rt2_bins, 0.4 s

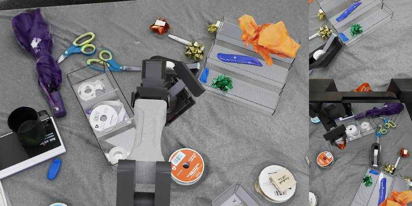R 503 -120 115, 38 -50 -78, -87 -47 -13, 33. Camera -27 -23 1091, 50 -5 -86, -10 -100 0

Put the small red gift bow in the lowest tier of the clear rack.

0 136 90 126 114 121 147 144
